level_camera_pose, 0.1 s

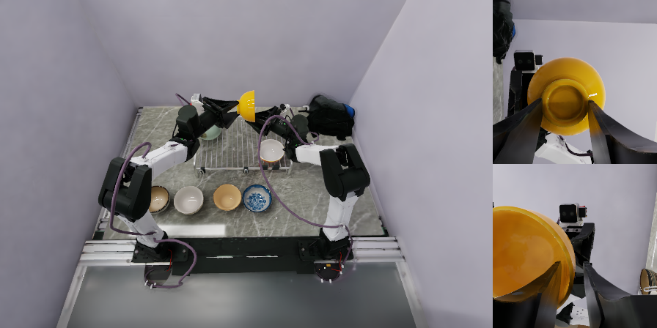R 29 603 563, -84 -15 52, -18 98 -1, 27. L -31 558 567, 67 -5 74, -8 -100 1, 49. Camera 855, 2 86 51, 100 -2 0
R507651391416485552482598499027 L492639392567495574492400501049

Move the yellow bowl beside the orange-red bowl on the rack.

R508650393418484554481598500016 L492639392567495574492400501034
